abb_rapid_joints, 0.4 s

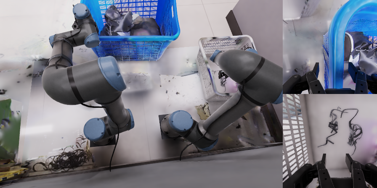R joints -131 -119 -111 -40 90 -38, 333 -700 164, 0 0 -100, -7 -100 0, 46. L joints -76 -100 -108 -48 86 -73, 603 219 358, 26 -2 -97, 96 -7 26, 65. Camera -110 26 1204, 33 -7 -94, -11 -99 4
T_ROB_R: MoveAbsJ [-131.1,-118.9,-110.6,-40.4,90.1,-37.8], vmax, fine, tool0;
T_ROB_R: g_MoveTo 46.0;
T_ROB_L: MoveAbsJ [-75.9,-100.1,-108.0,-47.7,85.6,-73.2], vmax, fine, tool0;
T_ROB_L: g_MoveTo 65.2;

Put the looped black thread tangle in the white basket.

T_ROB_R: MoveAbsJ [-130.4,-109.0,-103.1,-57.6,90.2,-37.1], vmax, fine, tool0;
T_ROB_R: g_MoveTo 59.3;
T_ROB_L: MoveAbsJ [-74.7,-91.2,-104.7,-59.8,85.3,-72.1], vmax, fine, tool0;
T_ROB_L: g_MoveTo 64.9;
